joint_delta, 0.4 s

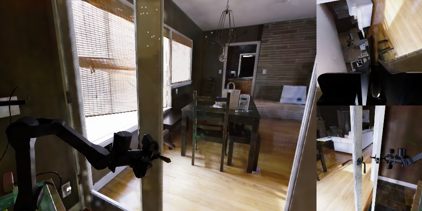R joints -23 96 47 36 -10 102, 458 -163 180, 95 -21 -22, -16 29 -94, 11. Camera 27 -608 546, 68 70 -22, 71 -70 0

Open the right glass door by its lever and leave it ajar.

R477568424814474351489
